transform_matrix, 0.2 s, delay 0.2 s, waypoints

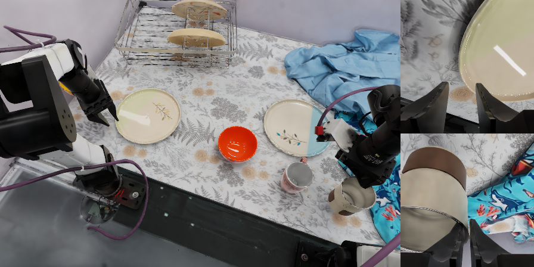R 189 -289 126, -4 0 -100, 94 -34 -4, 5. L 173 387 57, 16 -9 -98, 76 -63 18, 26. Camera -124 1 697, 46 16 -87, 34 -94 0
right matrix: 0.336 0.941 -0.038 0.189 0.942 -0.336 0.004 -0.289 -0.009 -0.037 -0.999 0.126; gripper: 0.005
left matrix: 0.635 0.756 0.159 0.173 0.771 -0.631 -0.087 0.387 0.035 0.178 -0.984 0.057; gripper: 0.026

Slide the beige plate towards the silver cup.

right matrix: 0.347 0.937 -0.034 0.188 0.938 -0.347 0.009 -0.289 -0.004 -0.035 -0.999 0.126; gripper: 0.000
left matrix: 0.631 0.765 0.127 0.165 0.776 -0.622 -0.109 0.382 -0.004 0.167 -0.986 0.058
